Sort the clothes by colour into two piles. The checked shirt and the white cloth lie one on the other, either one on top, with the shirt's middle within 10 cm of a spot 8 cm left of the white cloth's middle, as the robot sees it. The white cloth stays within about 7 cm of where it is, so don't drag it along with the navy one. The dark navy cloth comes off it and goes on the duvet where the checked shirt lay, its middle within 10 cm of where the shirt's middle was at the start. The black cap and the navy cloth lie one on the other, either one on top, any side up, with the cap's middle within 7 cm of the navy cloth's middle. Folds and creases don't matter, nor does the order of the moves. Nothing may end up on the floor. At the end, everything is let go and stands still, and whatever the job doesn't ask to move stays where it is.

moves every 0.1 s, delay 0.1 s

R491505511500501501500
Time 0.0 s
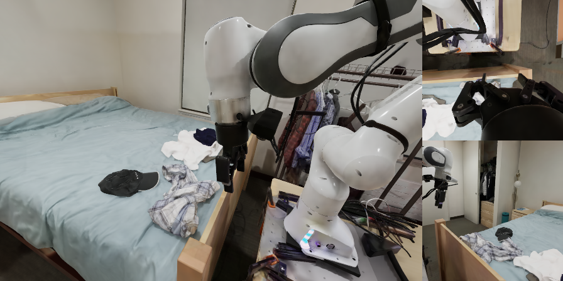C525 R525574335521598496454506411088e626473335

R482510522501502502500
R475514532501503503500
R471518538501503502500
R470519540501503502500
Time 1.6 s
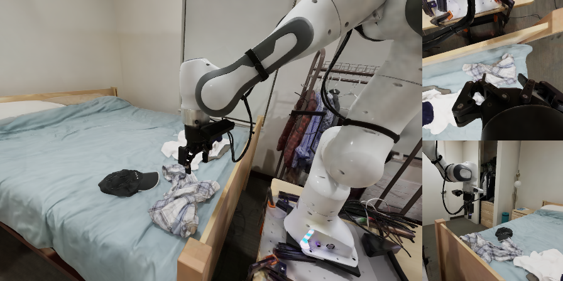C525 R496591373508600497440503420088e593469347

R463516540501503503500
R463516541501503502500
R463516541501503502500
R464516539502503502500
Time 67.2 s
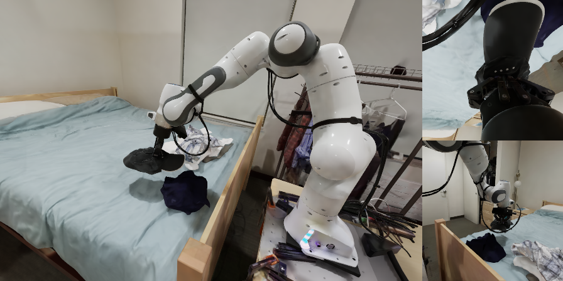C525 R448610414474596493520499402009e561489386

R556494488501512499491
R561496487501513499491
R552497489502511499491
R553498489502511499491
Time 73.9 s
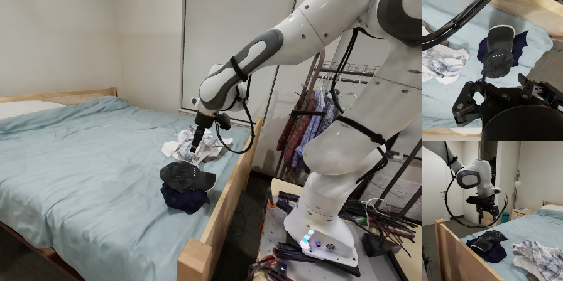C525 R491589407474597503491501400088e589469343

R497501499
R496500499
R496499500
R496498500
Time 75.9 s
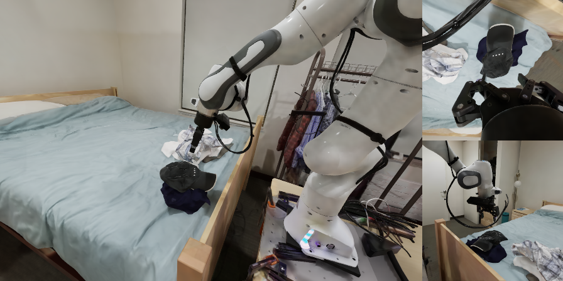C525 R490589407474597502491499400088e589469344

done
